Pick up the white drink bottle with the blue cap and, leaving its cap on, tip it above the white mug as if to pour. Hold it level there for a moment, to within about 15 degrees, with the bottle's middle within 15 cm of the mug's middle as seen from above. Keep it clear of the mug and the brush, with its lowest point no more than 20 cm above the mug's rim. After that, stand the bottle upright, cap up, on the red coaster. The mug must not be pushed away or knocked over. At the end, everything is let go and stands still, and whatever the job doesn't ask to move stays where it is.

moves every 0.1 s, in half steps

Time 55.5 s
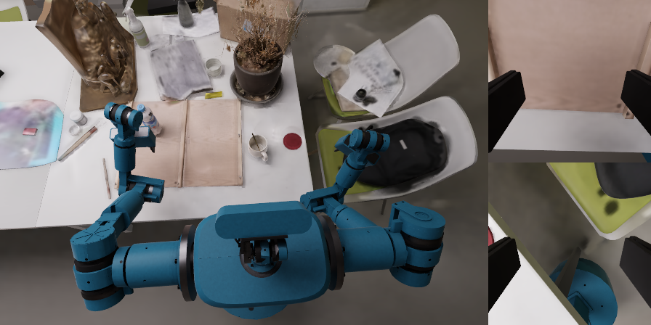C569 R603763362497596528581519444072e582755314 L393759365498600500600502507072e391741319

L481498511496512494500
L459496519491524487500
L436496529494538471500
L419498536497552458500
L419498532507548454500e385444486
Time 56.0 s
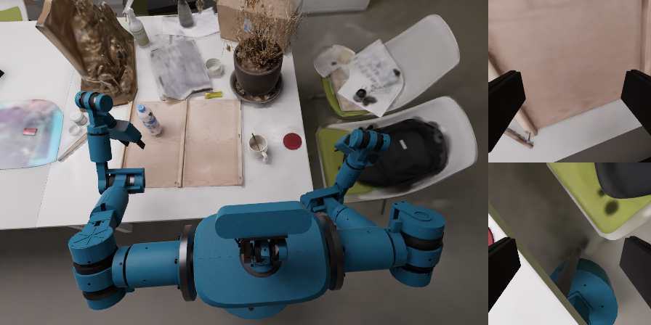C569 R603763362497596528581519444072e582755314 L381760373522597494593477471072e376732320

L434498531518542451500e401450479
L446496530529538454500
L460492533537534453500
L473490534545530455500
L477488536549522457500
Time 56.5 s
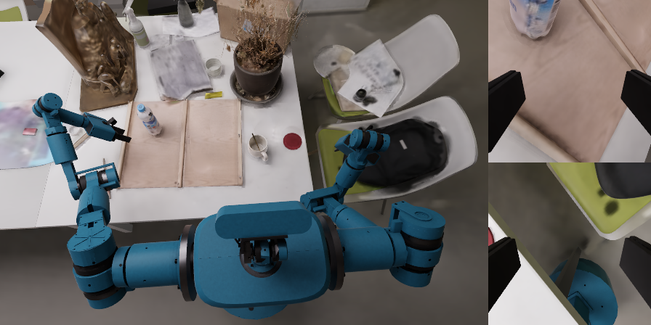C569 R603763362497596528581519444072e582755314 L371758383563577509559460429072e358723315

L487480541555520460500
L489480541559516464500
L493472546562510468500
L495464548564506471500
L496470534546502479500
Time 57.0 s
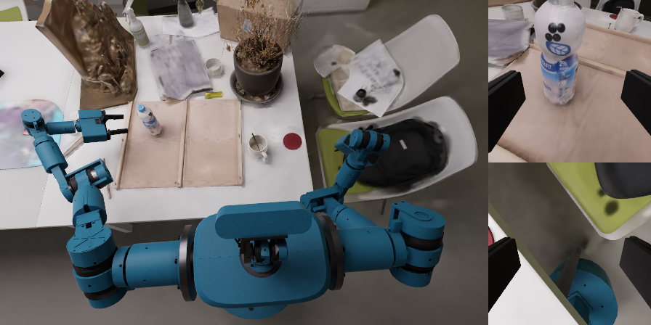C569 R603763362497596528581519444072e582755314 L370752395585541534540493409072e354721313

L495480520527498488500
L495488510514500495500
L496496500
L496496500
L496498500
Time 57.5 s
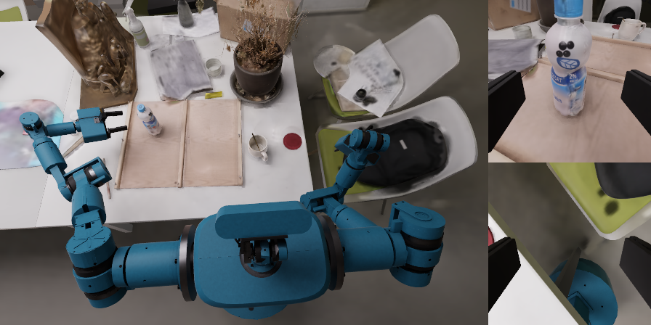C569 R603763362497596528581519444072e582755314 L370750397586535537540499408072e354720313

L496498500
hold
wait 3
L514508507
L527516514
L541526519
